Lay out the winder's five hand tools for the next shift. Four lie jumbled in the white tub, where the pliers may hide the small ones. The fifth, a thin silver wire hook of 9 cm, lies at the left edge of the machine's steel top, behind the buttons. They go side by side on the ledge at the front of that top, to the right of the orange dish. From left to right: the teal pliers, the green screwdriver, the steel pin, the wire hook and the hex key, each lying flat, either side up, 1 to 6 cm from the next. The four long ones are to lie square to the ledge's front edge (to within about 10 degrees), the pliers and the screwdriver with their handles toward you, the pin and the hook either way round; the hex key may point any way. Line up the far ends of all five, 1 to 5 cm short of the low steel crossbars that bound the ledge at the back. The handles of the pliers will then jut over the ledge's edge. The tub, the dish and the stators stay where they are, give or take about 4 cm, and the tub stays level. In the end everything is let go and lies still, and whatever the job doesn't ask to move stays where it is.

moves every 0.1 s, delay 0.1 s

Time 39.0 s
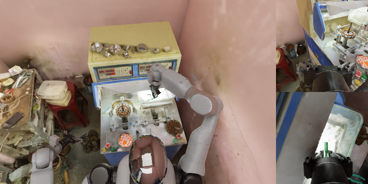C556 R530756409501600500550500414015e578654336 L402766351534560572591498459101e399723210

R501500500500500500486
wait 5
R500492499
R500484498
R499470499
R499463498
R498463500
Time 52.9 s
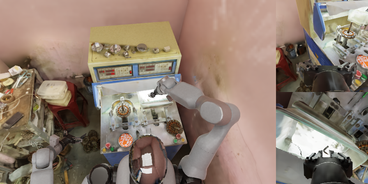C556 R522756415468588535426500433023e583643320 L402766351534560572591498459101e399723210

R499500499500500500480
R499500499500500500480
R499500499500500500480
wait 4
R500492498
R501483495
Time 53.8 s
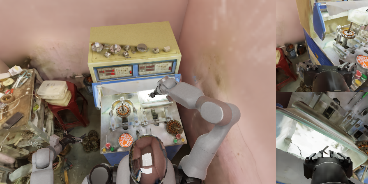C556 R522756414468588535426500433022e584642320 L402766351534560572591498459101e399723210

R501470492
R502463489
R502463490
R502467491
R501481495e495491486
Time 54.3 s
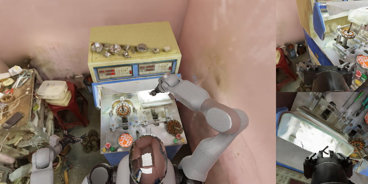C556 R523741409469588535426500433022e585638311 L402766351534560572591498459101e399723210

R500493499e493495494
R503501501
R502500501
hold
hold
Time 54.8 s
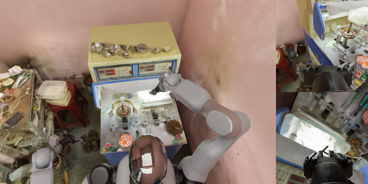C556 R523738408468588535426500433022e584635307 L402766351534560572591498459101e399723210

R505500487499503500490
R509500473499506500490
R512500465499507499490
R512501464499507499490e497487463
R512501463499508499490e496488462
R509501477500505499490
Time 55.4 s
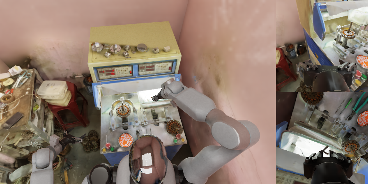C556 R527738394472589537418499442022e584631295 L402766351534560572591498459101e399723210

R508503477500504499490
R511504471499507500490
R512505464499508499490
R508504477499505499490
R508511480499506499490
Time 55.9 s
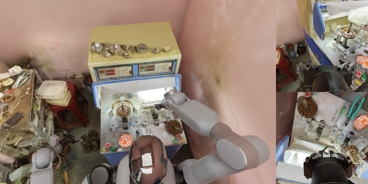C556 R531739381477589539412499452022e583628281 L402766351534560572591498459101e399723210

R511518477500510499490
R513524470499510498490e503500485
R509516480499505499490e513503495
R503520486499505501490
R506527490501509500490
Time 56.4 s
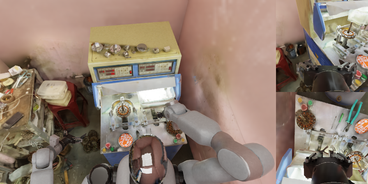C556 R536747371484589542406499465022e582627275 L402766351534560572591498459101e399723210

R509536485500510499490e503502519
R507524488499506499490e515505518
R501525491498504501490
R502531498500507500490
R505539493499508499490e500508543
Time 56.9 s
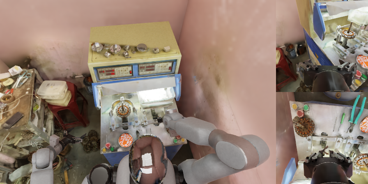C556 R539760368490589545402500479022e583628283 L402766351534560572591498459101e399723210

R503525494499504499490e513511532
R500526494499505501490
R502531499501507501490
R505540493499507500490e499519550
R503526494498505499490e510518536
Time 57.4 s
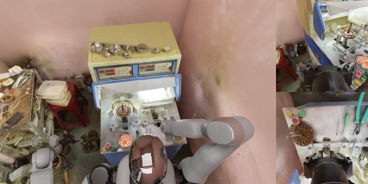C556 R541775367496588548400500492022e581633302 L402766351534560572591498459101e399723210

R500526494498504500490
R500530500501507501490
R503535496499507500490e499529546
R502533496499504500490e505531541
R498529498499503501490
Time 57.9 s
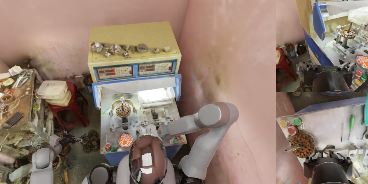C556 R543790366502588548400501503022e582643322 L402766351534560572591498459101e399723210

R499524498
R500514500e508519517
R500512500e514520514
R498512500500501501490
R499511499
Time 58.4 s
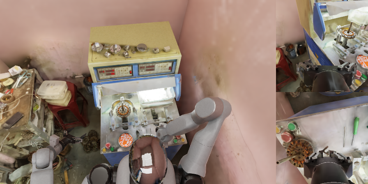C556 R543799366503588547400500505022e584654333 L402766351534560572591498459101e399723210

R499509500500501500490
R500508500e510515509
R500506500e515516507
R498505499
R498505500
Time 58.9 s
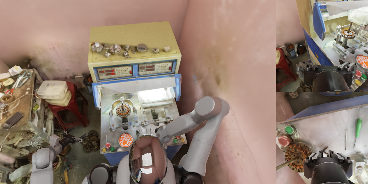C556 R543803365503588547400501506022e587660337 L402766351534560572591498459101e399723210

R499505501
R499505501e509512505
R500503501501500500514e510510503
R498501500500500501511
R498500500500500501508
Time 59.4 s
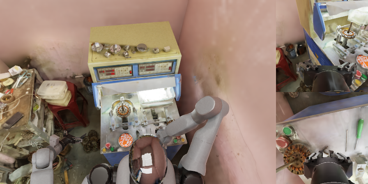C556 R543805366503588547400500506026e589664339 L402766351534560572591498459101e399723210

hold
hold
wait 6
R500494500 L503501500500505504495
R500489500 L507503499500509507495
R501486500 L509503499500512510490e490478506
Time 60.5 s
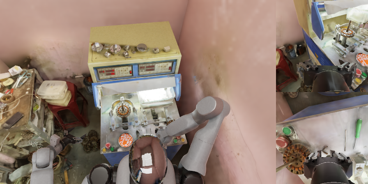C556 R542804366503588547400499506031e590663338 L402767351535562571589502455099e398722211

R501486500 L510504499500514512492e489476508
R502486500e516494486 L512505498500515512488
R504486500499500501500e521494484 L512504498500515512492
R504487500498499503500 L512504499500515512488
R506487501497500503500 L513504499500515512491
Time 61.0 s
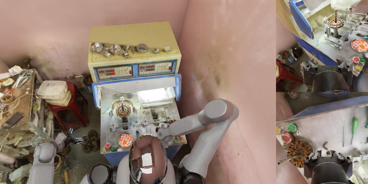C556 R543797365501589546400498506031e597659331 L407769350538569562572520434084e393714215

R508487500497500503500 L513504499500515512488
R508487501498500504500 L513503499500516512491
R509488501498500504500 L512504498500516512488
R509488500497500503500 L512504498500515512492
R508488501497500503500 L513504499500515512488
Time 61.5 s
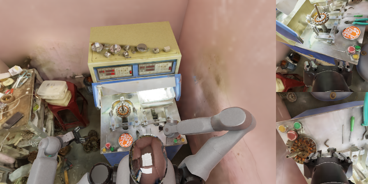C556 R546791365494591541400492504031e609656318 L413772349537578551545533417067e388711221

R508487502498500503500 L513504499500516512491
R509488502498500503500 L512504498500515512488
R509488501498500504500 L512504499500515512492
R509488502498500504500 L512505499500516512488
R509488502497500504500 L512505499500515512491e490505516
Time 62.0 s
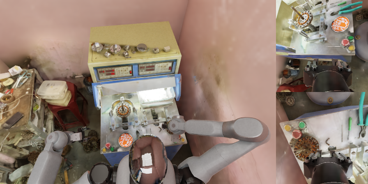C556 R549785364487592536401485503031e618656306 L418774349531585542512541409050e383709228

R510488503497500503500 L511505499500515512488e490507516
R511488503498501503500 L512505499500516511492
R510489502497501504500 L511506499500515511488
R510489501497500504500 L510506499500515512491
R511489502497500504500 L511506499499516512489
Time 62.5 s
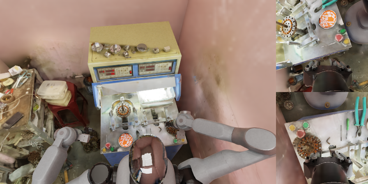C556 R553780363481593530402479503031e625659295 L423777348522591536479540411033e378710236

R511490502497500504500 L511506500499516511492
R512490503498501504500 L512508500498517508495
R512491502497500505500 L512509500497518506500
R512491502497500505500 L510510501496518506500
R513491503497501504500 L509510501496518506500
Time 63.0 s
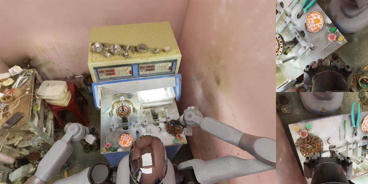C556 R558775363472593524404471503031e631664285 L428782348516595527446531422024e373710249

R513492502497500504500 L509511502496518505500
R513493502497500504500 L509511502496517505500
R513493502497500504500 L508512502496517505500
R513492502497500504500e501499491 L507513502496518505500
R513492502497500504500e499497493 L506513503496518506500
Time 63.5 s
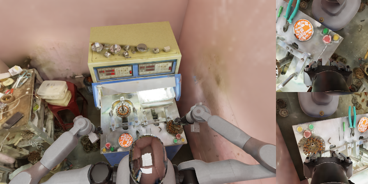C556 R563771362465592518407464503031e633667280 L433787348514598515420520443024e370711265

R515493502497500504500 L507513503496518506500
R515493502497500504500 L507513503496518505500
R519495501496501502500 L506512502496516505500
R515498501 L503507502498510503500
R509501500 L503506501498509503500
